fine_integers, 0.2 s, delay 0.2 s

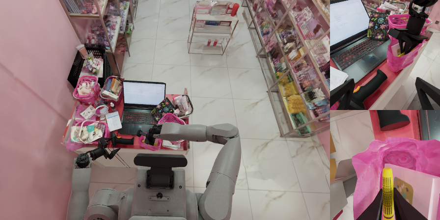R 414 109 94, -8 35 -93, 97 -19 -15, 16. L 347 307 240, 61 -67 -43, -74 -68 0, 89. Camera 30 -6 1318, 48 -1 -88, 3 -100 2
41360,10853,9353,-21848,-17600,-2326,1604,34705,30663,23956,21435,-9398,13614,8937

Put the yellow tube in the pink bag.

41049,10591,8247,-21879,-17596,-2257,3104,34712,30672,23963,21416,-9384,13632,8937
